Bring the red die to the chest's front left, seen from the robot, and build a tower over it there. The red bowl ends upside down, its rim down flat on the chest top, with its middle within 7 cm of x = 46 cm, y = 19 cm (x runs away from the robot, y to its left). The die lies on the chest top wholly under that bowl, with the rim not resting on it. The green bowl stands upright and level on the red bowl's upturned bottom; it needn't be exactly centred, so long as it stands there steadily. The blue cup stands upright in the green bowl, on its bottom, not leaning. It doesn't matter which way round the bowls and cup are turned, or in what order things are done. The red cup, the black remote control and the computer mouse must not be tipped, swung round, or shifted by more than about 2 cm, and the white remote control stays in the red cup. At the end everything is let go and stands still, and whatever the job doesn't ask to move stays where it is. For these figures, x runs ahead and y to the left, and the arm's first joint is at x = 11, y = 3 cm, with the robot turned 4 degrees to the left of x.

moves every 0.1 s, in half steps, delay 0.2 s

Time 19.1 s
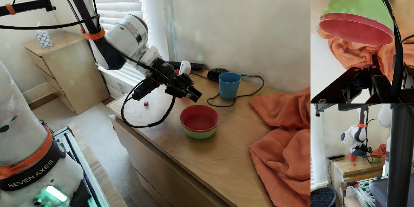C538 R524589362572546448548520585027e447453347

R519506513496496493500
R515506514495498495500
R515504514495498495500
R513504514495498495500
R513506514497498495500
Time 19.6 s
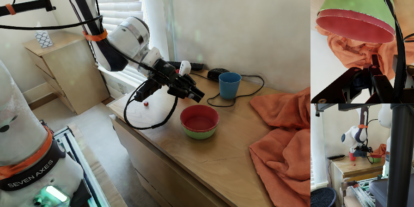C538 R526589362573544448548521585027e448454348

R511506513
R508506508
R505504503
hold
hold
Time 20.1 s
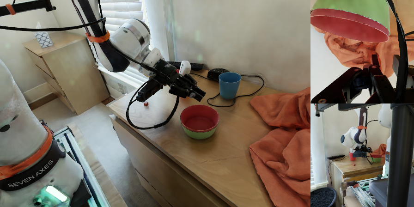C538 R528589363575541448548521585027e449456350

hold
R498496499
R498496499
R498496499
R498496499
R498496499
R498496499
R498496499
R503506497
R506514493
R511522490
R511528489
R511534489
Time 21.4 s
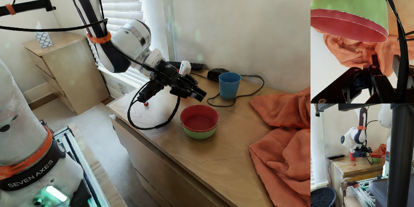C538 R528589363575541448548520585027e449456351

R511538490
R510540492
R514540495
R513538497
R511534499
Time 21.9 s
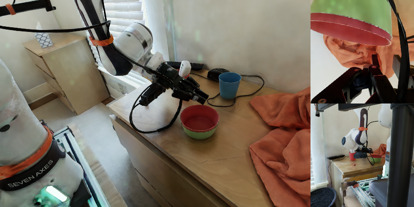C538 R530591361576540448548520585027e450458352

R508530500
R508526502
R506524502
R506522500
R504516499
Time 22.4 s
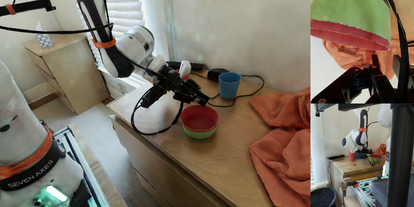C538 R531594361575540448548520585027e452459353

R502510501
hold
hold
R498496501
R498496501
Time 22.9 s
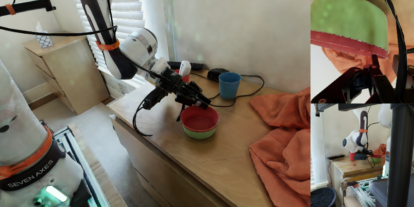C538 R532596361575542448548521585027e453461354

R498496501
R498496501
R498496499
R498496499
R499496498
R499496498
R499494498
R499492498
R499492498
R499492498
R499494498
R499494498
R497494497
R497496497
R497496495
R497498495
R497498497
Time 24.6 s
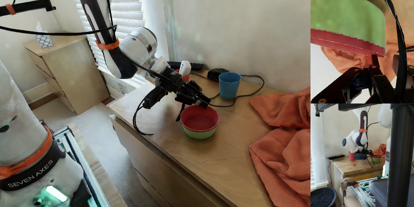C538 R532596362575542448548520585027e453460354

hold
hold
hold
hold
R500500500498500499473
R500500500498500499473
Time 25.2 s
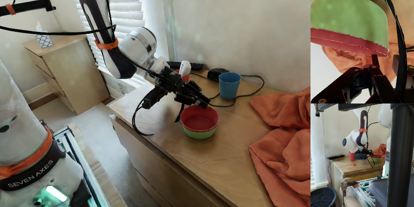C538 R531596361575542448548520585027e453460353

R500500500498500499476
R500500500500500500486
hold
hold
hold
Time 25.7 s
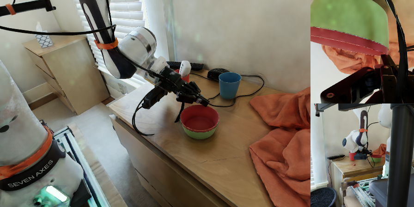C538 R531595361575541448548520585002e452459353

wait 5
R500478500
R500456500
R500434500
R499418498
R495434495
R492456490
R490478489
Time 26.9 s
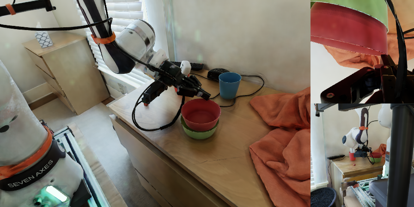C538 R532587363576541449547519586002e450456350

R492492490
R494498490497504503500
R496500493497504503499
R497498495
R499498498
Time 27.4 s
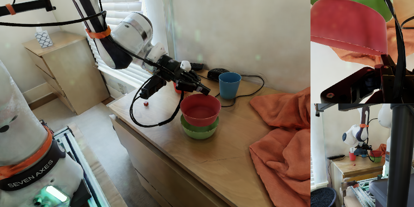C538 R531584362575541449547520586002e448453347

hold
hold
hold
hold
hold
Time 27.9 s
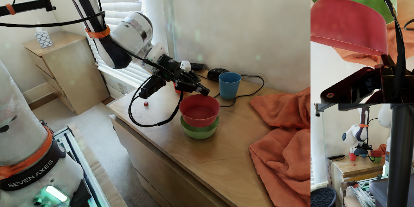C538 R531584361575541448548521585002e447453346

hold
R490490506492498506500
R479480509482498512500
R465472516467494524500
R452468525456490534500
R440472532442486547500
R433476534433484557500
R424484538429484564500
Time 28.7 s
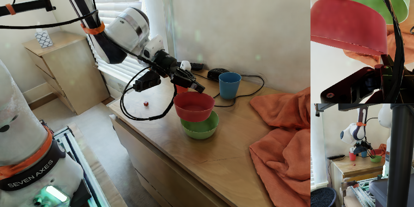C538 R526581362570542442542542581002e446452346

R421490539428484570500
R416496542429484572500
R414504545431484575500
R411514547432484577500
R408520550435486580500
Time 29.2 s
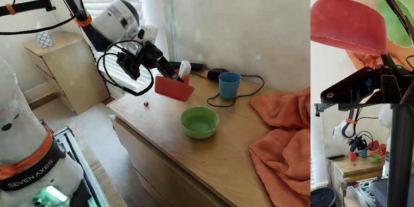C538 R508576368557542429502586552001e442452349

R406524550437486581500
R406528552441488584500
R406532552445488585500
R406534552446490587500
R409538548450490588500
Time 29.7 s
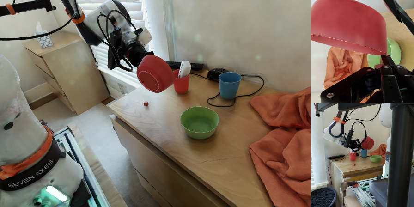C538 R489577375543539419450585515001e442458356

R411540549452492589500
R415544546458492590500
R418548545459494593500
R425552540463496594500
R430554537467496595500
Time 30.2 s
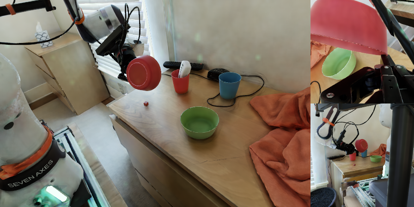C538 R470581381527535410410542490001e445467365

R440558532473500588500
R447560527477502581500
R459562520481502565500
R467564516486504554500
R480562511489504532500
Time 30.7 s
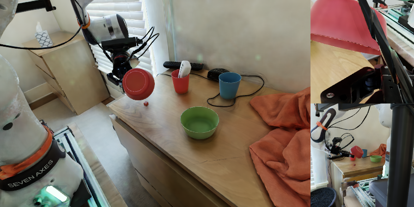C538 R458588385512530405403484483001e450479373

R491560510494504515500
R498552508495504503500
R500546508
R504540507
R504538507
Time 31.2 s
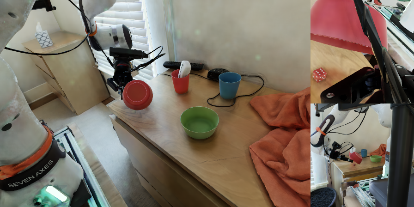C538 R455596386507528404406469484001e453487376

R506530508
R507526506500502494500
R509522506500500494500
R509520506500500494500
R509518504500500494500
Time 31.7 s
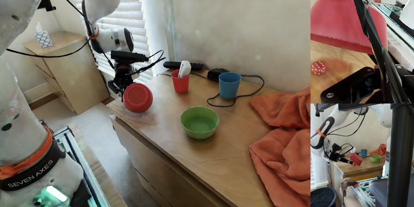C538 R454599386506527404407467485001e453490377

R509518504500500492500
R507518504500500492500
R508514502500500492500
R508510500500498494500
R508504500
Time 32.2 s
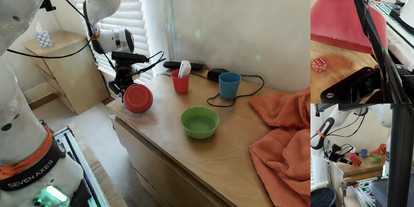C538 R454600386505527404406468486001e454491377

R506500502
R502496501
R499496502
R500496500
R500496500
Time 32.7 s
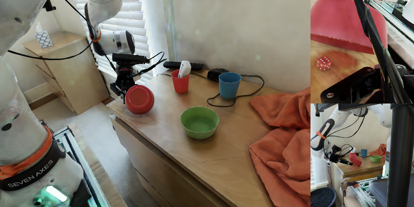C538 R455601387506527404406470485001e454492378

R501496498
R501496498
R501496498
R501496498
R501496498
R501496498500500500517
R501496498500500500517
R501496498500500500516
R501496498500500500506
hold
